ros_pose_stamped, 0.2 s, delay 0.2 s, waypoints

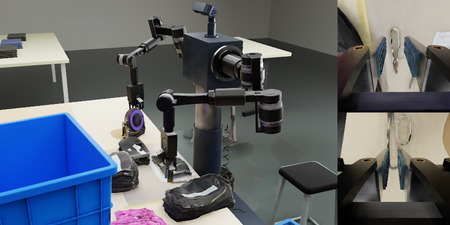R 292 -365 49, -5 -3 -100, 92 38 -6, 11. L 370 406 71, 0 0 -100, -4 -100 0, 25. Camera 851 1742 872, -32 -88 -34, -94 34 0
right_pose: {position: {x: 0.2916, y: -0.3651, z: 0.0492}, orientation: {x: -0.558, y: -0.829, z: 0.025, w: 0.014}}
right_gripper: {position: 0.0112}
left_pose: {position: {x: 0.3700, y: 0.4061, z: 0.0708}, orientation: {x: 1.000, y: -0.019, z: 0.000, w: 0.000}}
left_gripper: {position: 0.0248}

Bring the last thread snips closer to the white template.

right_pose: {position: {x: 0.2746, y: -0.2893, z: 0.1103}, orientation: {x: -0.479, y: -0.876, z: 0.052, w: -0.004}}
right_gripper: {position: 0.0000}
left_pose: {position: {x: 0.3702, y: 0.4061, z: 0.0707}, orientation: {x: 1.000, y: -0.018, z: -0.002, w: -0.004}}
left_gripper: {position: 0.0262}
